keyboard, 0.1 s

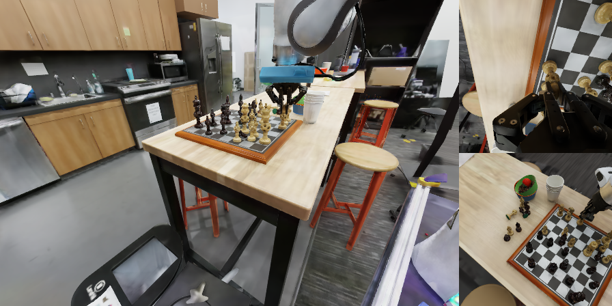R 191 179 616, 13 96 26, -91 1 41, 15. Camera 271, -1 49 87, 100 3 0

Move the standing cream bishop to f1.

> x15
